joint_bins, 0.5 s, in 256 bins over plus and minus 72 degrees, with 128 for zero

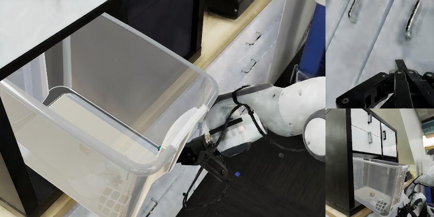R joints -37 81 17 -64 76 150 -50, 737 -259 -233, 71 35 -62, 49 39 78, 0. Camera 306 468 784, 39 -62 -68, -85 -53 0

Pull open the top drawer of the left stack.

125 99 125 105 116 101 183 72
